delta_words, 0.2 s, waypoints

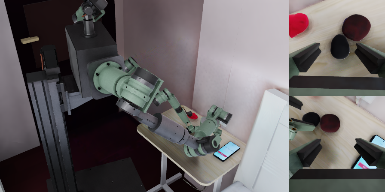R 363 1223 1390, 9 88 46, 98 1 -21, 73. L 283 1261 1503, 47 87 14, 28 0 -96, 75. Base. Camera 1290, 0 56 83, 100 0 0

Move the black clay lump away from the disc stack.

R right 0 tipaway 0 open 2 L right 6 down 10 away 1 tipaway 0 open 1 B500500500
